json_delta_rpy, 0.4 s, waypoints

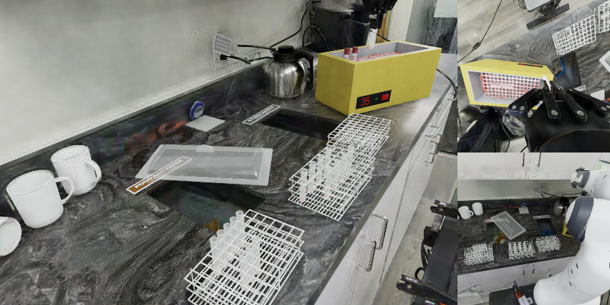R 512 -242 272, 3 -1 -100, 26 97 0, 12. Camera 105 671 414, 66 -57 -49, -68 -73 -7

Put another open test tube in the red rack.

{"arm": {"position": {"x": 39.4, "y": -112.1, "z": -11.4}, "rotation": {"roll": 0.3, "pitch": 1.8, "yaw": -7.1}, "grip": 0.00}}
